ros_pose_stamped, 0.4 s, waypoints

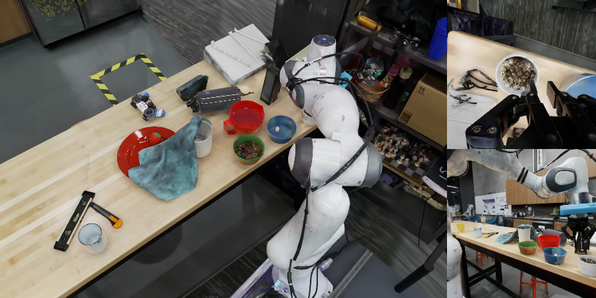R 312 -457 110, -1 -8 -100, -11 99 -8, 22. Camera -121 493 1246, 39 -42 -82, -73 -69 0
pose: {position: {x: 0.3117, y: -0.4574, z: 0.1097}, orientation: {x: 0.053, y: -0.998, z: 0.040, w: 0.007}}
gripper: {position: 0.0220}

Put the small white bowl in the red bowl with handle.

pose: {position: {x: 0.3105, y: -0.4565, z: 0.0612}, orientation: {x: 0.050, y: -0.998, z: 0.042, w: 0.001}}
gripper: {position: 0.0222}
